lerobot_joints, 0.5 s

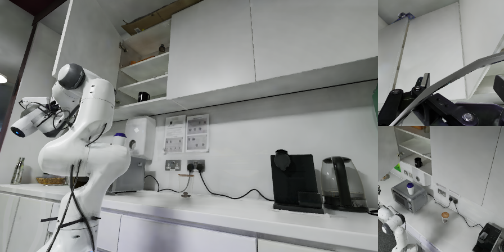R joints 54 9 36 -106 -149 87 -57, 179 671 561, 60 30 75, 44 -90 0, 88. Camera -357 -575 130, 83 48 26, 49 -87 3
{"j1.pos": 54.4, "j2.pos": 8.9, "j3.pos": 35.7, "j4.pos": -105.7, "j5.pos": -148.5, "j6.pos": 87.2, "j7.pos": -57.4, "grip.pos": 100}

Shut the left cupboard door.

{"j1.pos": 52.9, "j2.pos": 4.5, "j3.pos": 35.2, "j4.pos": -100.1, "j5.pos": -149.6, "j6.pos": 93.5, "j7.pos": -60.9, "grip.pos": 100}
